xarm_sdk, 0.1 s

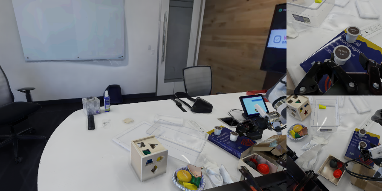R 528 -229 104, 44 69 -58, 86 -51 4, 62. Camera -147 609 661, 90 -28 -35, -29 -96 3
arm.set_servo_cartesian([528.5, -228.5, 104.5, 176.0, -54.6, 62.3])
arm.set_gripper_position(602)

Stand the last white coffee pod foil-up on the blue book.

arm.set_servo_cartesian([514.5, -234.3, 160.6, 178.2, -55.3, 60.7])
arm.set_gripper_position(598)
